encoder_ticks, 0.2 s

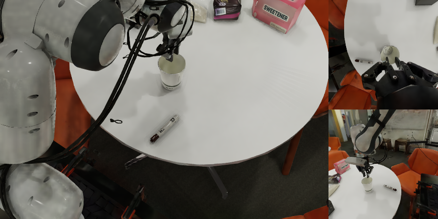R joints 3 23 1 -118 -1 142 93, 590 41 154, 0 1 -100, 100 0 0, 30. Camera -85 -378 1162, 42 28 -86, 56 -83 0
2084,2311,2055,700,2032,3662,3110,30

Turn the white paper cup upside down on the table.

2085,2314,2055,701,2031,3660,3109,30
